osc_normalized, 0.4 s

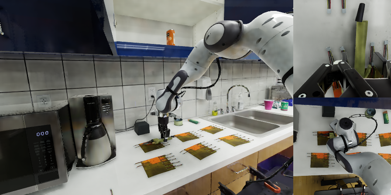R 627 82 23, 0 0 -100, -99 10 0, 48. Camera -46 487 424, 91 -39 -13, -40 -91 -5

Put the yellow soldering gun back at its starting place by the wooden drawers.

[-0.009, 0.005, -0.019, 0.000, 0.000, 0.000, -0.09]
